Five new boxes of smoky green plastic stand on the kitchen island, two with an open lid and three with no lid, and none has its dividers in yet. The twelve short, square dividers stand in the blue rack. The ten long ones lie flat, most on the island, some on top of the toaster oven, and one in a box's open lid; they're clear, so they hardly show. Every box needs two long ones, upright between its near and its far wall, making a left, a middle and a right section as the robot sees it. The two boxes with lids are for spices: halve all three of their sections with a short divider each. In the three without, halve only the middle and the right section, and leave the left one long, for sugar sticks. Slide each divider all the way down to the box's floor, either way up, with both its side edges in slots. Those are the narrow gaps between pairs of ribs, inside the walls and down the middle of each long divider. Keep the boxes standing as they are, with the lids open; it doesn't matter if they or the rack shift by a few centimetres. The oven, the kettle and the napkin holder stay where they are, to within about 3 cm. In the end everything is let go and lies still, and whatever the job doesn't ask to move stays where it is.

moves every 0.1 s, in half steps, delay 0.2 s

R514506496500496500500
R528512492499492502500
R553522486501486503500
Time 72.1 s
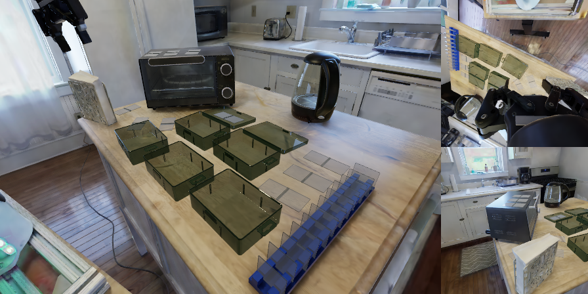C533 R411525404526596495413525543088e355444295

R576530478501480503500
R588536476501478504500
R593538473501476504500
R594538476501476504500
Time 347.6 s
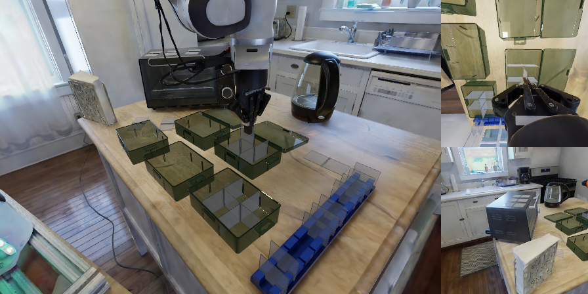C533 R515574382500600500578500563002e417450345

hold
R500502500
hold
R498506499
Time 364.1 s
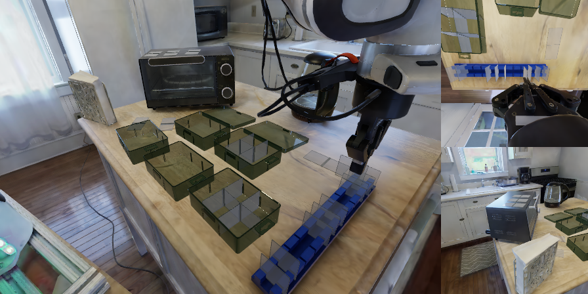C533 R560566336502600501575498567002e442469335

R446494537496506505498
R437514539496508505498
R429524544495508503498
R445516533496508501498
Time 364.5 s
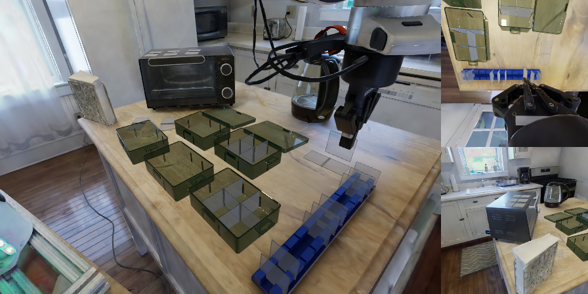C533 R554562343500600502575499566002e437464337

R444514537496508501498
R442512538496508499498
R436514542496508499498
R448510532496508499498
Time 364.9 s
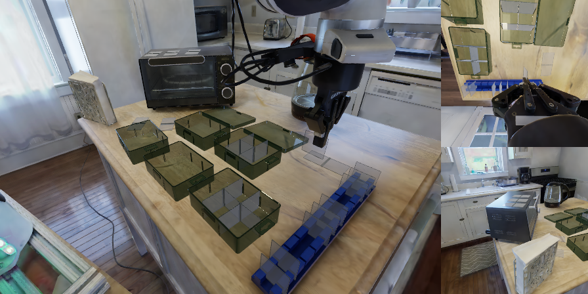C533 R544566353499600502576500565002e432459340

R447510535496508499498
R446510537497508497498
R445512539497508497498
R454510533497508497498
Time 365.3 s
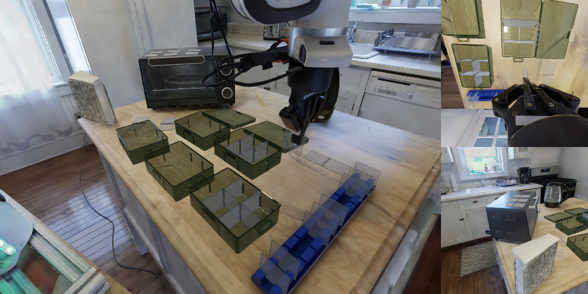C533 R536568359499600501577500564002e428456342

R460508527496508499498
R470506520497508497498
R476506515497506497498
R482504511497506497498
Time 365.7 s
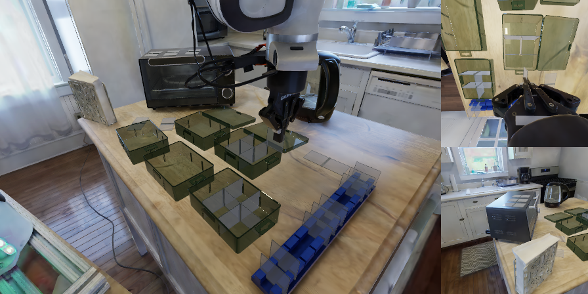C533 R529571366499600501577500563002e424453343

R487502508497506497498
R491500508497506497498
R494500506496506499498
R496498507496506499498
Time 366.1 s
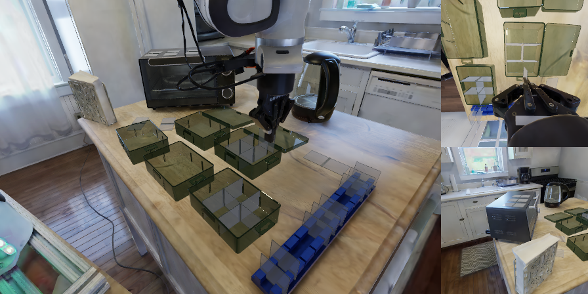C533 R525573369500600501578500563002e422452344

R498500506499506497498
R501498504499506497498
R502496501499506497498
R505494497499506497498
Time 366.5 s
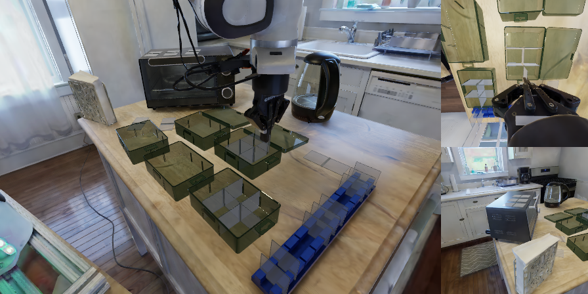C533 R523573371499600501578500563002e421452344

R507494498499506497498
R509494497
R509494497
R511494497
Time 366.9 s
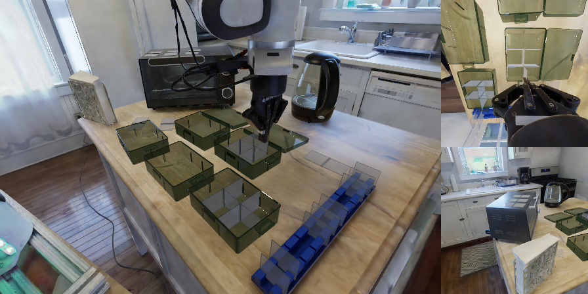C533 R522574371500600501578500562002e420451344

R509494497
R509496499
R507496498
R507498498
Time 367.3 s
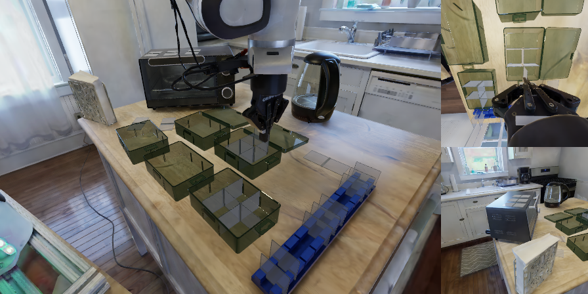C533 R523573371500600500580499561002e420451344

R506498500
R504500499
R504500499
hold
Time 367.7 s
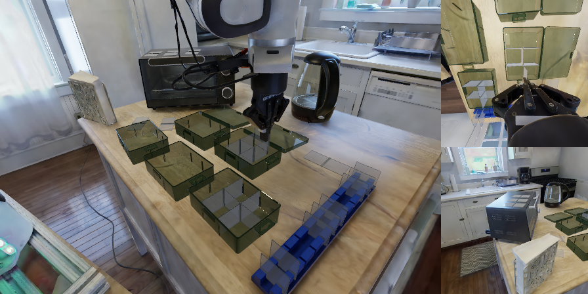C533 R523573371501600500580499560002e420451344

hold
hold
hold
hold
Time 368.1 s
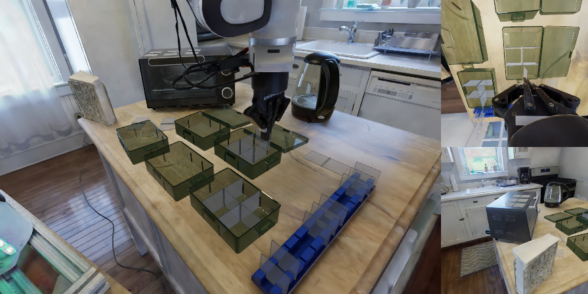C533 R524572370501600500580499560002e420451344

hold
hold
hold
hold
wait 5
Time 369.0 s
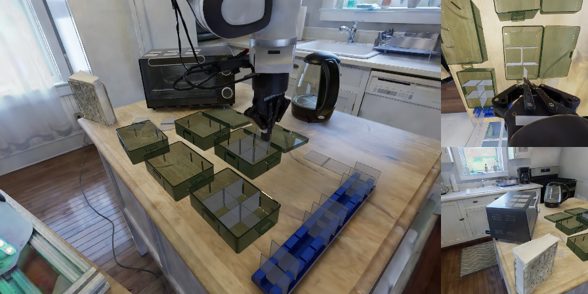C533 R524573370501600500580499560002e421452344

R498502499
R496506499500498500498
R496506499
R498506499
R498504499
hold
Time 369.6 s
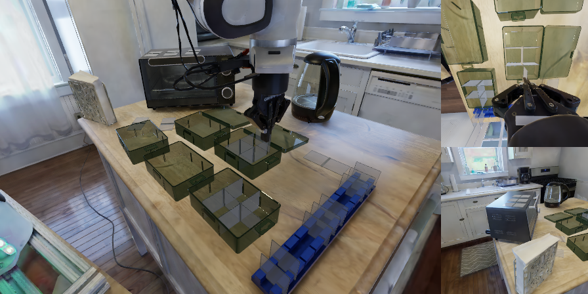C533 R524573370500600500580500560002e421452344

hold
R498502499
R498504499
R498504499
R498504499
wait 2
R500504500
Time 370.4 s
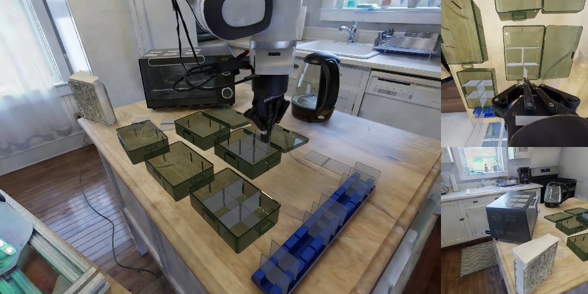C533 R524574370500600499579500561002e421452345

R500506500
R500506500
R500504500
hold
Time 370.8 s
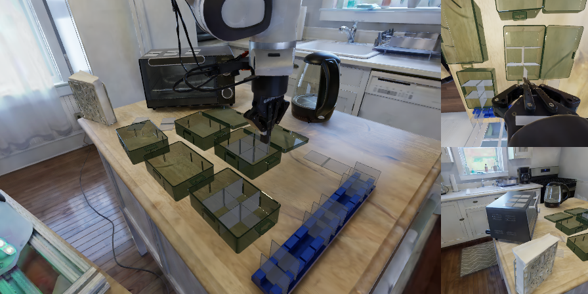C533 R523574370500600499579500561002e421452345

hold
hold
R501502503
R499504502
